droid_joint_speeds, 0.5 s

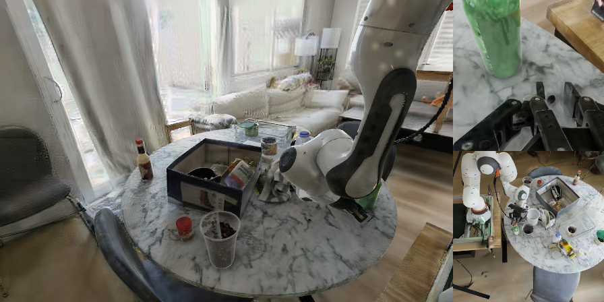R joints 1 18 2 -150 -50 122 -12, 269 -123 24, -39 -67 -63, -86 50 0, 28. Camera 117 507 506, 71 -54 -45, -61 -79 -3

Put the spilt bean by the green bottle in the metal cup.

[-0.02, 0.00, 0.01, 0.00, 0.00, 0.00, 0.00, 0.69]
